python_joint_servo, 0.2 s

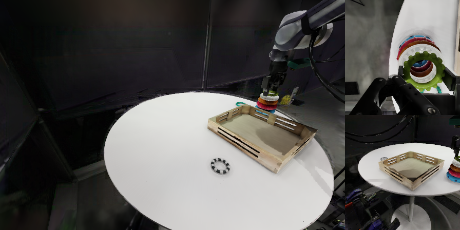R joints -18 26 -1 -98 -2 124 -13, 623 -223 107, -3 -1 -100, 7 100 -1, 66. Camera 283 553 379, 77 -41 -49, -49 -87 -4
arm.servo_j([-0.319, 0.454, -0.024, -1.714, -0.038, 2.171, -0.230])
arm.gripper.move(0.066)

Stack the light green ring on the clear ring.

arm.servo_j([-0.316, 0.452, -0.026, -1.717, -0.043, 2.178, -0.219])
arm.gripper.move(0.025)
